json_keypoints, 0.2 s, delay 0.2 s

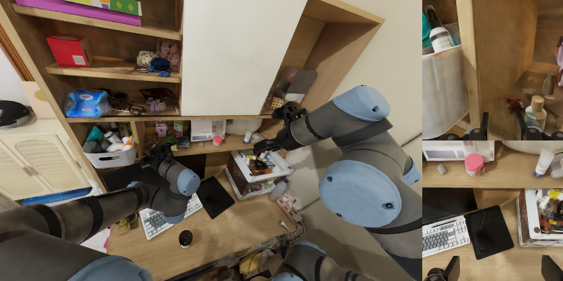R 376 -362 645, 50 1 -87, 1 -100 -1, 87. L 588 72 483, 83 46 -30, 48 -87 0, 31. Camera 76 0 971, 72 -33 -61, -29 -94 15
{"right": {"points": [315.9, -363.2, 748.9, 375.1, -307.9, 645.4, 376.3, -415.3, 644.4]}, "left": {"points": [488.1, 16.6, 519.1, 600.7, 49.8, 483.4, 575.9, 94.5, 483.6]}}

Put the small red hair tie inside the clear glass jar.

{"left": {"points": [515.2, 16.9, 514.0, 627.6, 50.5, 478.2, 603.1, 94.7, 478.5]}}
